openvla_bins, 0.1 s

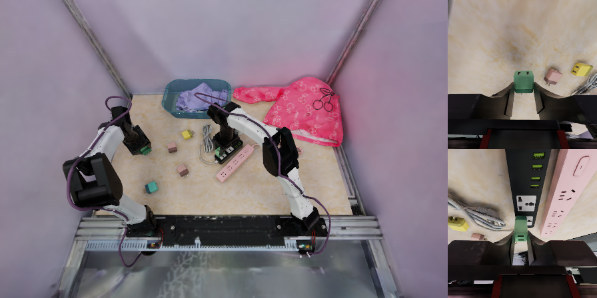R -18 7 902, -2 49 87, 67 66 -35, 27. L -370 -1 902, -7 16 98, 79 -60 16, 41. Camera 856, -3 -49 -87

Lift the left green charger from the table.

128 128 128 128 128 128 34 130 128 126 129 131 131 77
